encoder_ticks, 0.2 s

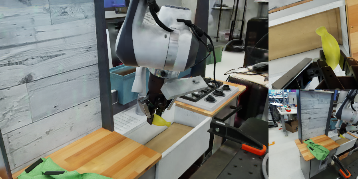R joints -12 58 -4 -103 38 171 -37, 599 -227 68, 19 -4 -98, 22 98 0, 25. Camera 177 315 445, 63 -68 -38, -73 -68 0
1908,2708,1998,878,2476,3996,1624,25

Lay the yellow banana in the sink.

1930,2763,1939,949,2496,3955,1746,0
